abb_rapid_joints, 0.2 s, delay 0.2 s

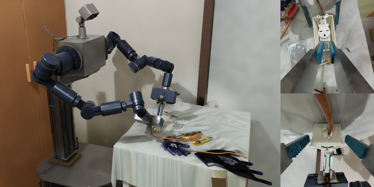R joints 141 -105 68 47 51 -73 -62, 498 -47 37, 7 76 -65, -100 9 1, 81. L joints -145 -110 135 -41 -48 80 58, 503 37 83, -8 -42 -90, -98 19 0, 13. Camera 994 -1677 871, -32 88 -34, 94 34 0
T_ROB_R: MoveAbsJ [141.3,-104.8,68.3,46.6,51.3,-73.3,-61.8], vmax, fine, tool0;
T_ROB_R: g_MoveTo 81.0;
T_ROB_L: MoveAbsJ [-145.1,-110.1,135.4,-41.5,-48.2,79.9,57.8], vmax, fine, tool0;
T_ROB_L: g_MoveTo 13.4;

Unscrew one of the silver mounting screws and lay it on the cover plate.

T_ROB_R: MoveAbsJ [141.4,-105.1,68.2,45.8,51.3,-72.7,-62.2], vmax, fine, tool0;
T_ROB_R: g_MoveTo 77.8;
T_ROB_L: MoveAbsJ [-145.2,-110.1,135.4,-41.3,-48.2,79.8,57.9], vmax, fine, tool0;
T_ROB_L: g_MoveTo 11.4;
